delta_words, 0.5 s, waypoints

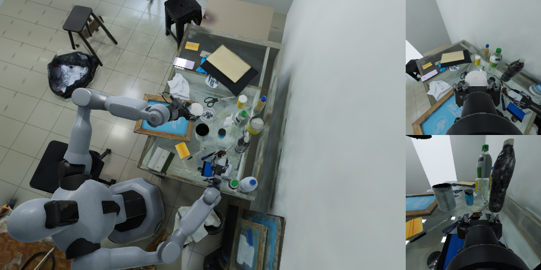R 126 1399 275, 26 43 86, 96 0 -29, 67. L -36 1127 481, 55 74 38, 57 0 -82, 86. Camera 1441, 0 96 29, 100 0 0

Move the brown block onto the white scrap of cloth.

R right 10 down 23 away 24 tipaway 0 close 40 L right 0 tipaway 0 close 41
